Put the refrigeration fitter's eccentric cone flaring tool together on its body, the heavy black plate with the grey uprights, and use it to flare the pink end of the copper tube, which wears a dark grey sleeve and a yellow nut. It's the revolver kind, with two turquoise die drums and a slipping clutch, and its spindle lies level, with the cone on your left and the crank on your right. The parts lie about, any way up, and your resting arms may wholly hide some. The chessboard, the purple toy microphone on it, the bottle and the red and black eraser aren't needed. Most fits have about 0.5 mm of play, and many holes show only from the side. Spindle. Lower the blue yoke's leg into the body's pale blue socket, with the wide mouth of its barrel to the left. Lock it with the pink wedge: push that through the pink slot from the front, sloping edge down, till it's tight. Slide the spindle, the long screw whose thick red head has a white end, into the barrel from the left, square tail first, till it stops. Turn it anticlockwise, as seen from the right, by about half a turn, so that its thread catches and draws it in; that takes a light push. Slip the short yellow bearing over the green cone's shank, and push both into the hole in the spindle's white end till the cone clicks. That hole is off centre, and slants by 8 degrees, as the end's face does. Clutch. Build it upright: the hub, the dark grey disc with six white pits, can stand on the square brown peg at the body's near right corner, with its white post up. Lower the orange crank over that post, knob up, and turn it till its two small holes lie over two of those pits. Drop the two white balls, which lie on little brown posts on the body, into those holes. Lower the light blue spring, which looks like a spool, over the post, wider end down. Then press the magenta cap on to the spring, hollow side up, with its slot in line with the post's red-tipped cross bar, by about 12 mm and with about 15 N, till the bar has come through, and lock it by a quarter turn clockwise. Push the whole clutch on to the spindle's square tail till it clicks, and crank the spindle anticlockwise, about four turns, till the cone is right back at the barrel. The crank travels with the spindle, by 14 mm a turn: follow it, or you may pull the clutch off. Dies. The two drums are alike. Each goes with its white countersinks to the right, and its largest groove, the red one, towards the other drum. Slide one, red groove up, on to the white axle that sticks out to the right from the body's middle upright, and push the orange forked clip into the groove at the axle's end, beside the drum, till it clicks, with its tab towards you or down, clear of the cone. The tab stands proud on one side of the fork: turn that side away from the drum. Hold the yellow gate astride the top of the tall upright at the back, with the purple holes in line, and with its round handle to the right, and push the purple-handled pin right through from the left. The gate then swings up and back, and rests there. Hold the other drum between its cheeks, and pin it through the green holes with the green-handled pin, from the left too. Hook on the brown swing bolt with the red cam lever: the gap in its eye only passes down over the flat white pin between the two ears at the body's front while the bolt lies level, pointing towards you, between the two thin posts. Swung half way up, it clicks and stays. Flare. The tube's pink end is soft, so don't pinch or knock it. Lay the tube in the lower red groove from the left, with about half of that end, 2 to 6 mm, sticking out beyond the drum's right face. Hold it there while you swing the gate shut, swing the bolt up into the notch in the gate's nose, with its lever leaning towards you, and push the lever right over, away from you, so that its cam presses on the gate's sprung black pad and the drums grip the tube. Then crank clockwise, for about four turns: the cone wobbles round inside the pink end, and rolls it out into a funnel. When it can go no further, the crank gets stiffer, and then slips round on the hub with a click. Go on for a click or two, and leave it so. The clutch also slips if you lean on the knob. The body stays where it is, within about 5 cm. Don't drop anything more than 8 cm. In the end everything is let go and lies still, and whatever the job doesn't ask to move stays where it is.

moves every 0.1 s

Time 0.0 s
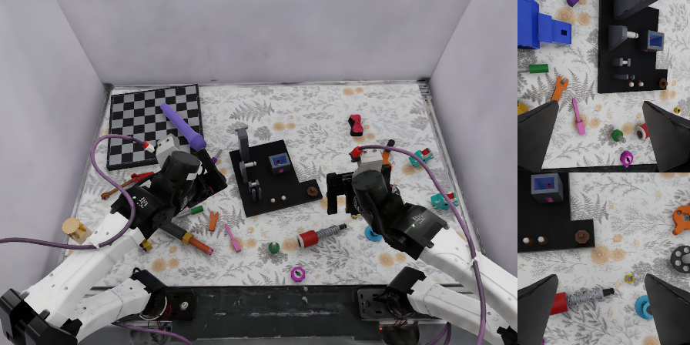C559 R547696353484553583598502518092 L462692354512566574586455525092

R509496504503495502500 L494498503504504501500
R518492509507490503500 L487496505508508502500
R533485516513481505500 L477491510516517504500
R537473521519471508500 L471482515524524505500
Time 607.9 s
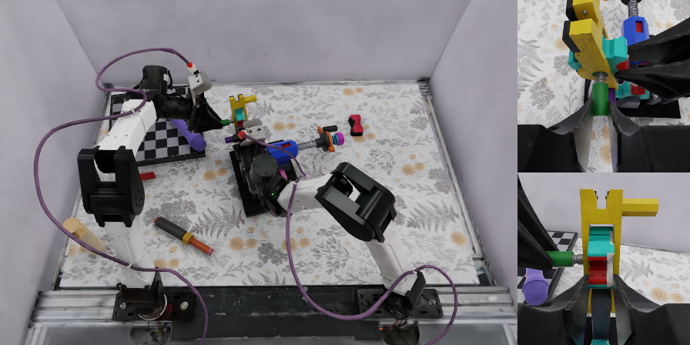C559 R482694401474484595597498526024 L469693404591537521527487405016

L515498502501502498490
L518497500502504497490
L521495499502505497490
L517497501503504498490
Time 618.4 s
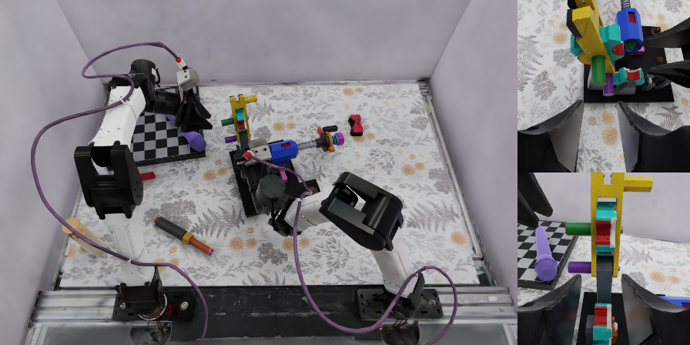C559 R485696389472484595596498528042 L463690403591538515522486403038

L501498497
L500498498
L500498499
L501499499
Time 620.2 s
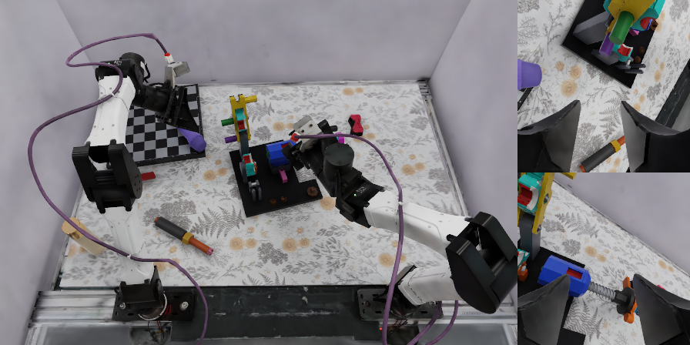C559 R520682384458510590582461542067 L452691399577562517558445439045

R554533478475481482506 L468518488464467518500
R552529476475480488510 L467518488466466519500
R548522476476479494507 L466517489467466519500
R542514476480478501506 L466516489469465520505
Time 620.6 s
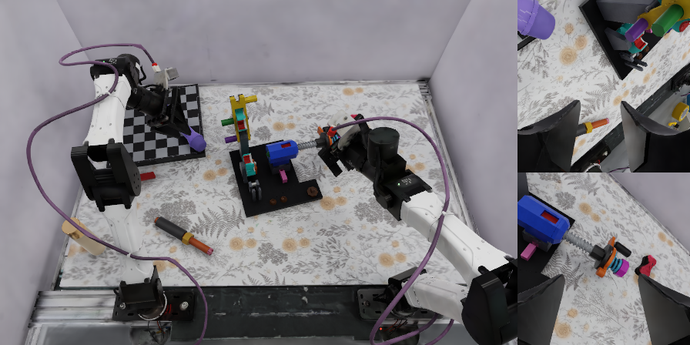C559 R544685381452534581572463559078 L444695396562577514578441481046

R538510475482478506500 L465516489470464520505
R535508474485479511500 L465517488471463521505
R532504474488479514500 L465517488472462522500
R532499475492481519500 L464517489474462522500
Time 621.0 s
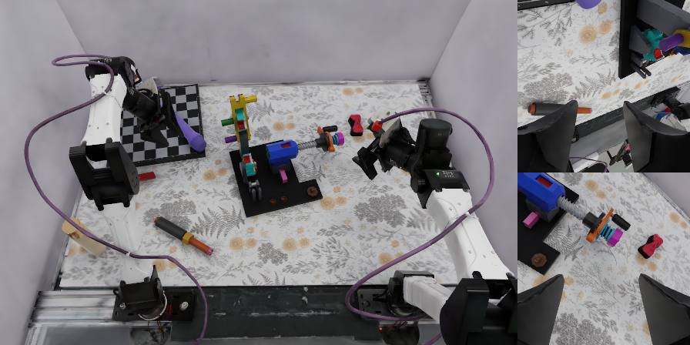C559 R559686378444540572569475568079 L437698393548587510585451517051

R532496476495482522500 L464517489475461523500
R534496477499484526500 L463517489477460524500
R535495477502485529500 L462518488478460525500
R528493479505487528500 L461519488480460526505
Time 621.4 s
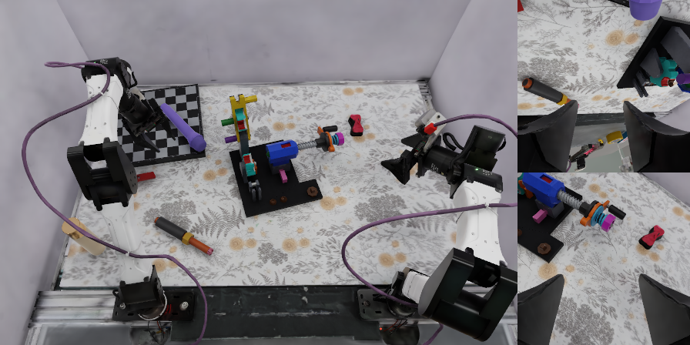C559 R578685373433528569569492571079 L429701392529596505578473557052

R520489482508489527500 L461521486481459526505
R504489486507490520500 L460522484482459527500
R496491489506491514500 L460521483483459528500
R492496492503492510500 L459517485487459530500
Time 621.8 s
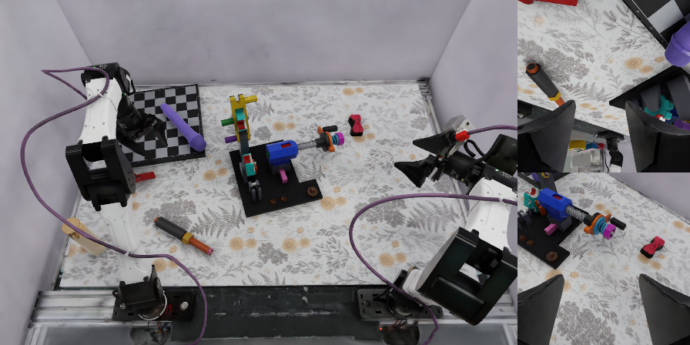C559 R582682371427515567567496574079 L423707389515599496558495581056

R494500494501494508500 L458515486490459532500
R496500495500496508500 L458514485492459533500
R497500496500497507500 L456510486495460535500
R498500497499497506500 L456507487498461536500
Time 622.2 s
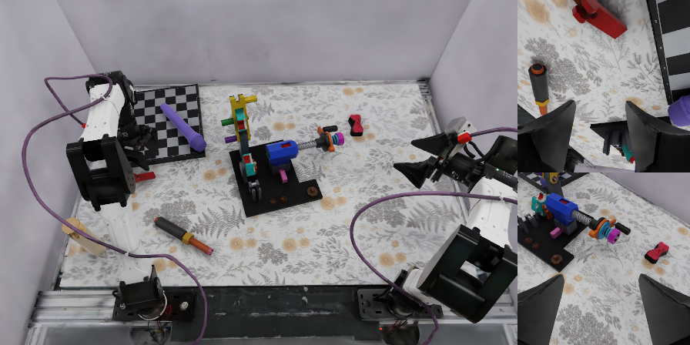C559 R581682370424510564564497576079 L415716386494598483521518596056

R498502497499498505500 L455504487500462538500
R498503498498499504500 L454503487502463539500
R499500498 L454503487504464540500
R499500499 L454504488506465541500
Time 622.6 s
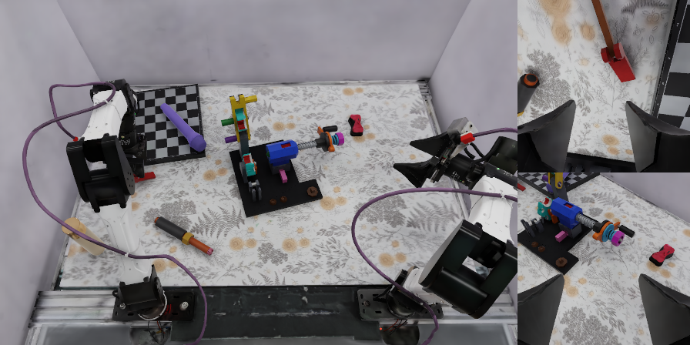C559 R581682369423508563563500578079 L407721383476594475483522596056

R499501498 L454503488508467541500
R499501498 L458499491508473538500
R499501499 L461495493508478534500
L469489496507486527500
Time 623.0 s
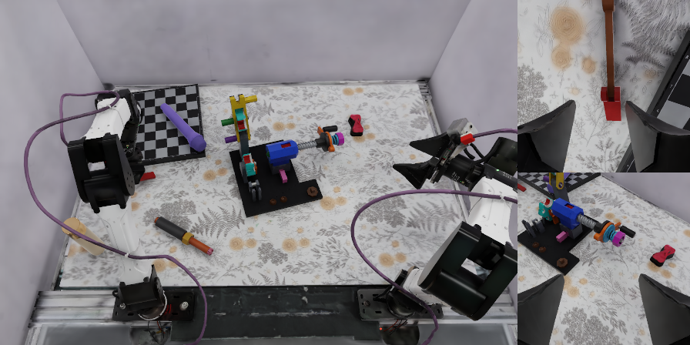C559 R581682369423508563563500577079 L400726380462587469454511588056

L476487496505493521500
L481486495503497517500
L484485494501500515500
L485484494501501514500
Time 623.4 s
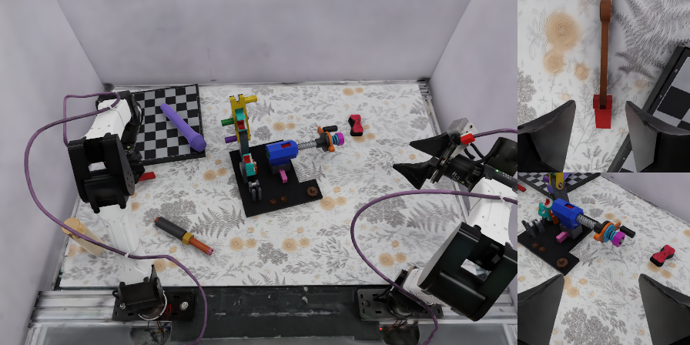C559 R581682369423508563563500577079 L398727381459586469448505585056

L486484493500501513500
L487485494500502511500
L488487496500502509500
L490492496499502507500
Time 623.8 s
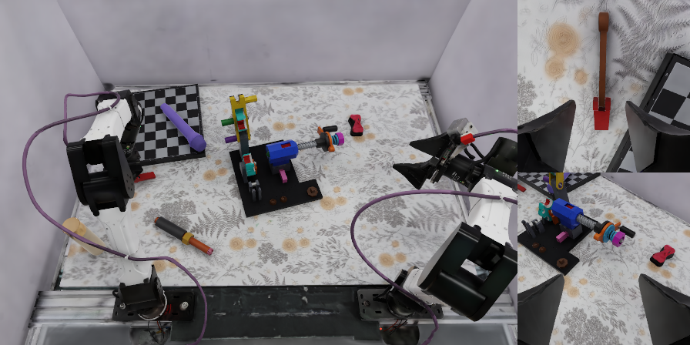C559 R581682369423508563563500577079 L396723380453583471448500586056

L492497497498501505500
L495500497498501503500
L498501498
L500502498
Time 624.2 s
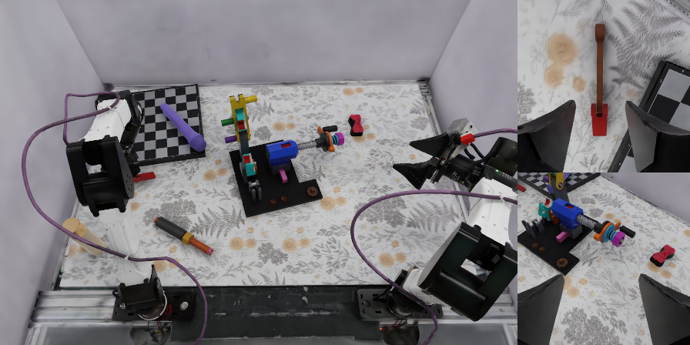C559 R581682369423508563563500577079 L394722380449581471449498586056

L501502499
L501502499
L501502499
L501502499
L501502499
L501502499
L501502499
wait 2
L498510498499500499479
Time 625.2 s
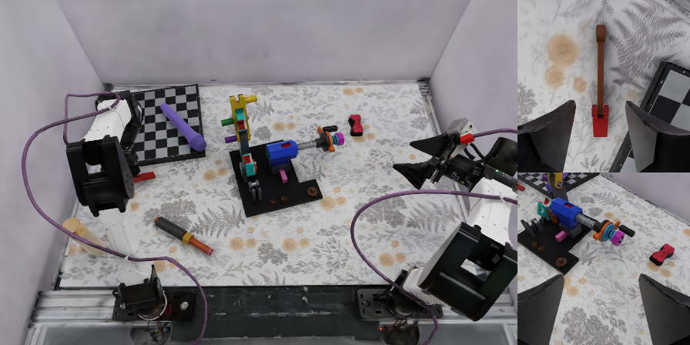C559 R581682369423508563564500577079 L394723379449581471449499586056

L495517497499500499479
L495518498499500499484
L494518502
L492517505
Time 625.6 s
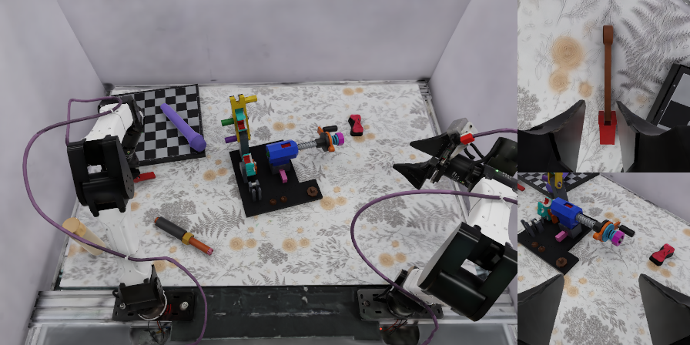C559 R581682369423508563564500577079 L394726377449580469450502587035

L492519504
L492517504
L493516505
L493516504
